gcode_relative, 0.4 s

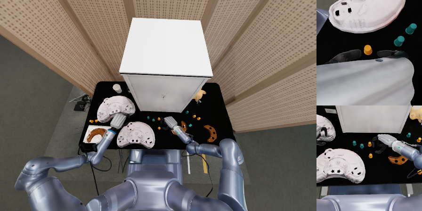R 369 -73 70, -25 62 -74, 94 34 -3, 33, tips 6 100 112, -7 129 139, -14 88 86, -30 82 72, -47 87 67. L 394 208 145, 14 -39 -91, 97 -15 21, 38, tips -14 104 118, -4 134 140, 8 84 88, 24 83 75, 41 91 65. Camera 222 -24 901, 37 -1 -93, 0 -100 2

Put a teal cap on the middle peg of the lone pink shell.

T1 G91 G1 X5.4 Y-12.6 Z8.1 A-1.5 B-1.7 C-2.0 S38.6
T2 G91 G1 X10.0 Y-52.3 Z-23.9 A0.7 B3.2 C-3.9 S35.6
